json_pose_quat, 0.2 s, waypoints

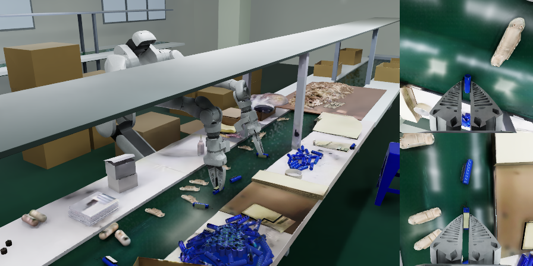R 602 -191 24, 12 0 -99, 99 -7 12, 16. L 592 283 25, 42 -3 -91, -23 96 -14, 24. Camera 1361 -1474 828, -52 78 -34, 83 56 0
{"right": {"position": [0.602, -0.191, 0.024], "rotation": [0.043, 0.729, 0.681, 0.044], "gripper": 0.016}, "left": {"position": [0.592, 0.283, 0.025], "rotation": [0.210, -0.130, 0.968, -0.042], "gripper": 0.024}}

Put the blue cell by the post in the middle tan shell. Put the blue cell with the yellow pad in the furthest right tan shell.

{"right": {"position": [0.601, -0.194, 0.039], "rotation": [0.043, 0.728, 0.682, 0.044], "gripper": 0.009}, "left": {"position": [0.589, 0.275, 0.045], "rotation": [0.209, -0.129, 0.968, -0.042], "gripper": 0.010}}
